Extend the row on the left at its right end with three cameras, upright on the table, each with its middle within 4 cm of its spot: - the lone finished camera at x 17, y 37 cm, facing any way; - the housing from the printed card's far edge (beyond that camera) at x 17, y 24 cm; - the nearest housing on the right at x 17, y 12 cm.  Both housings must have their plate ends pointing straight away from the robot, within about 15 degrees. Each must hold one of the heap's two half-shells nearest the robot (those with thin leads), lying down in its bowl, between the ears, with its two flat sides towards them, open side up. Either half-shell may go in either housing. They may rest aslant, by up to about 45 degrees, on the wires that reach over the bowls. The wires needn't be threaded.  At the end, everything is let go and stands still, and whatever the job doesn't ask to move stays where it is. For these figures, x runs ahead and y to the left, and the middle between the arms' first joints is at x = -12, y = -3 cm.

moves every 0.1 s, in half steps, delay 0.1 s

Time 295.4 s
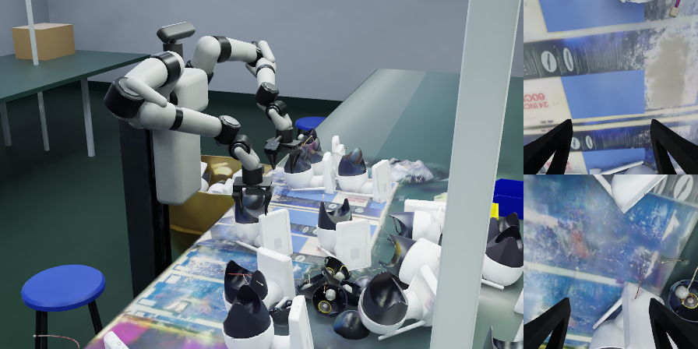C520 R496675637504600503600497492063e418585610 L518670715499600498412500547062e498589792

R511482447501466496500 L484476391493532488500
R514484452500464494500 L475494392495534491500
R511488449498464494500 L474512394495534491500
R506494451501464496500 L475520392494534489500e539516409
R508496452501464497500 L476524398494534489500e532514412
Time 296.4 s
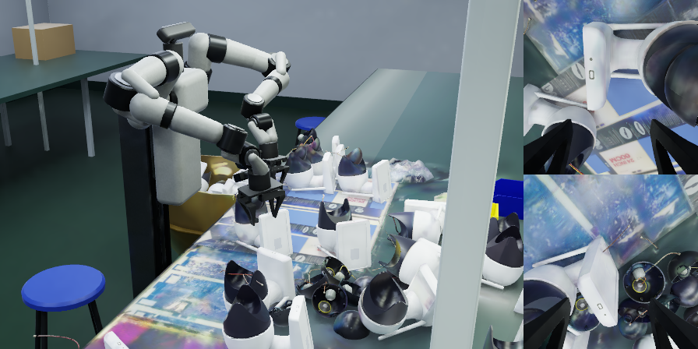C520 R503669612510599508582487556063e420583610 L509671672508599487442515580062e513594760

R512510464503462497500 L501504497
R513510465504462494500 L503502497
R511510472505466496500 L503502497
R508512476504470499500 L503502497
R504510492504482499500
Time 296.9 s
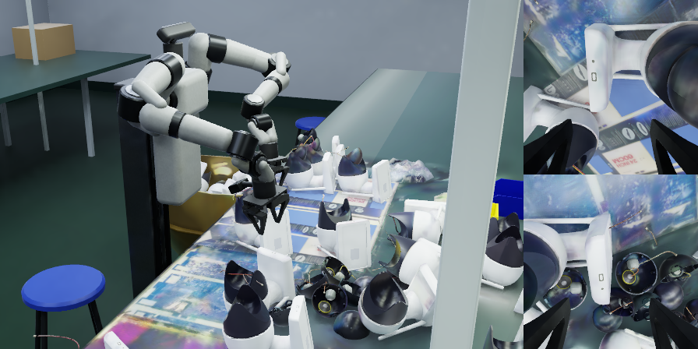C520 R506669602511599511562484577063e426589608 L509671672509599487443516581062e513594759

R499510504503494501500
R496508506
R496506506
R496506506
R496506506
R497504503
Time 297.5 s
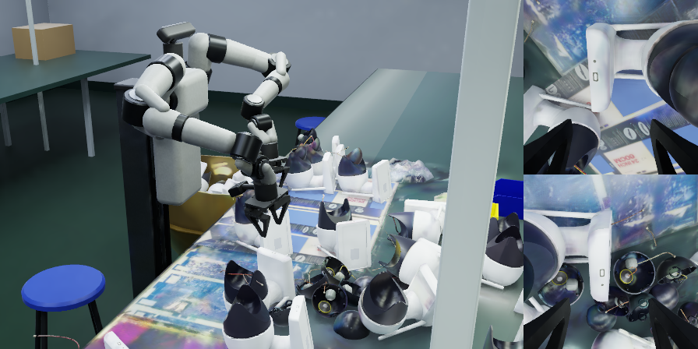C520 R507670601511599512559483579063e428591608 L509671672509599487443516581062e513594759

hold
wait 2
L497520486
L495538474
L491570465
L494588462
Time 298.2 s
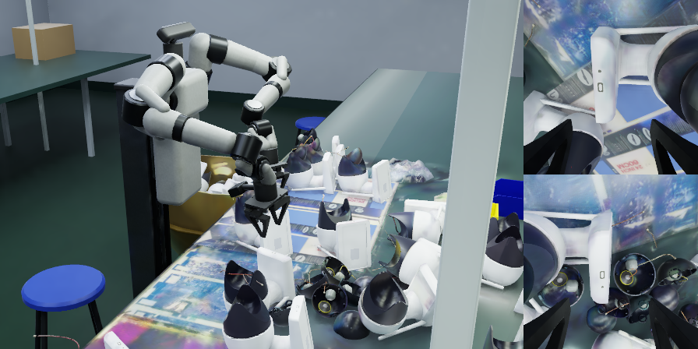C520 R507670601511599512558484579063e428591608 L509676668509599486444517581062e514598755

L497586474
L496574484
L498552490
L500540494
L498520494500500500460
